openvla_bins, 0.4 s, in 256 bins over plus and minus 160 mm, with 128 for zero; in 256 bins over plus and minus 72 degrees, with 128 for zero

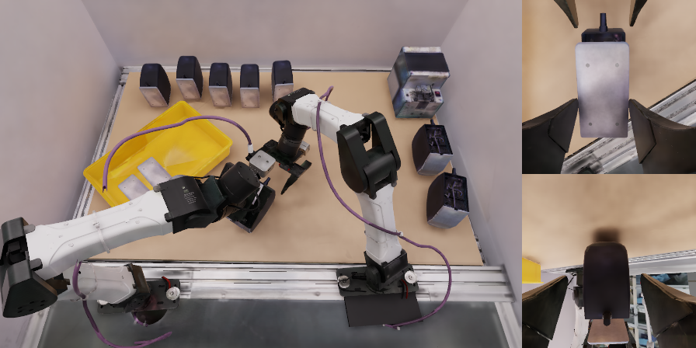R 27 21 865, -27 76 58, 82 50 -27, 88. L -39 68 736, 36 -11 93, 82 51 -26, 60. Camera 842, -1 -47 -88

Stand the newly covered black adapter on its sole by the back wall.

124 137 126 127 128 127 225 130 126 141 127 126 128 117
